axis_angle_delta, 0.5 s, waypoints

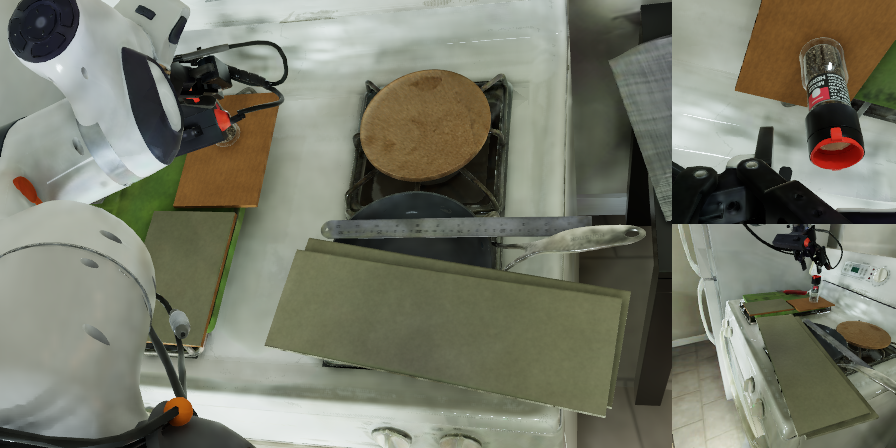R 743 135 208, 46 5 -89, -11 99 0, 75. Camera 109 -230 901, 50 22 -84, -5 -96 -28

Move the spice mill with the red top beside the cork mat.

position: 4.5 1.3 -5.2; rotation: 0.00 -0.66 -0.75 3.7; gripper: 7.4
